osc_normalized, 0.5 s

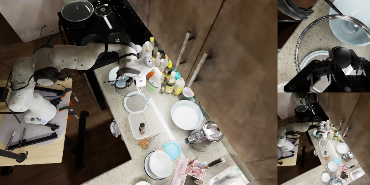R 618 88 140, -34 23 -91, 54 84 1, 34. Camera 620 -546 1185, 5 46 -88, 100 -9 2

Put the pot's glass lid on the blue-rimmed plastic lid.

[0.114, -0.175, -0.210, -0.005, 0.003, -0.088, 0.99]
